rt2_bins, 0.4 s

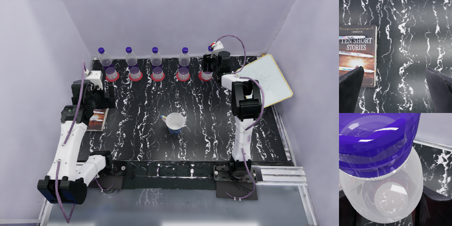R 608 -190 120, 89 33 -30, 35 -94 0, 58. L 260 311 229, 81 1 -58, 1 -100 0, 90. Camera -214 -38 958, 49 5 -87, 6 -100 -3

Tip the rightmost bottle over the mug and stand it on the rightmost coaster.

0 128 128 126 128 129 128 203 128 128 128 128 128 128 0
